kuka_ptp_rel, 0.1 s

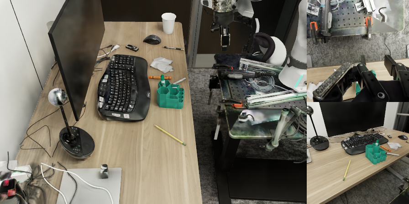R joints 5 -17 9 -138 6 112 12, 385 113 322, -17 2 -98, 2 100 2, 41. Camera 598 1151 1016, 5 -71 -71, -100 -7 0

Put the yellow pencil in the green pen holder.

PTP_REL {A1 0.08, A2 2.84, A3 0.39, A4 2.15, A5 -0.05, A6 0.29, A7 1.89}
GRIP(40.4)
